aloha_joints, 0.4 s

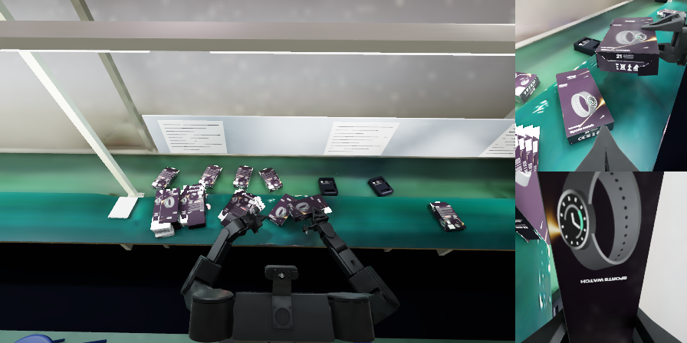R joints -17 39 33 -93 45 5 9, 525 -231 161, 94 30 -13, 13 0 99, 41. L joints 23 -20 -26 94 39 -27 -39, 473 30 185, 51 -79 -34, -83 -55 3, 0. Camera -100 66 1247, 64 0 -77, 1 -100 0
[0.403, -0.353, -0.460, 1.646, 0.682, -0.470, -0.678, 0.00, -0.305, 0.676, 0.572, -1.629, 0.790, 0.093, 0.165, 0.41]

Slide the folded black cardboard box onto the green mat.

[0.403, -0.342, -0.444, 1.658, 0.662, -0.372, -0.761, 0.00, -0.339, 0.708, 0.534, -1.550, 0.742, 0.151, 0.187, 0.39]
